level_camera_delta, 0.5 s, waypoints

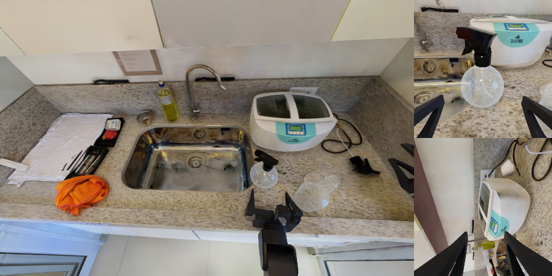R 447 353 203, -11 25 96, 5 97 -25, 47. L 161 507 165, 15 12 98, 99 -1 -15, 98. Camera 596, -5 78 62, 100 7 0

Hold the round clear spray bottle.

R501500500500500500501 L505508528500501501502
